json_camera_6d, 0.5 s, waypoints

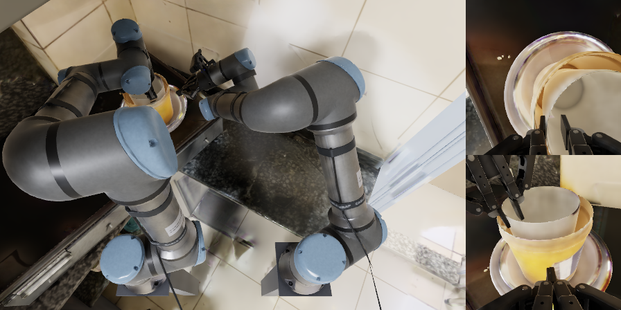R -209 -244 1059, -84 26 48, 6 -83 56, 0. L -306 -215 1005, -7 37 93, -50 -82 29, 22. Camera 1134, -1 -49 -87
{"right": {"position": [-0.209, -0.244, 1.059], "rotation": [-0.543, -0.492, -0.681, 0.056, -0.830, 0.555], "gripper": 0.000}, "left": {"position": [-0.306, -0.215, 1.005], "rotation": [-0.866, 0.439, -0.239, -0.496, -0.818, 0.292], "gripper": 0.022}}

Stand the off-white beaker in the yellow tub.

{"right": {"position": [-0.209, -0.244, 1.059], "rotation": [-0.543, -0.492, -0.681, 0.057, -0.830, 0.555], "gripper": 0.000}, "left": {"position": [-0.305, -0.222, 0.989], "rotation": [-0.866, 0.439, -0.238, -0.496, -0.818, 0.293], "gripper": 0.022}}
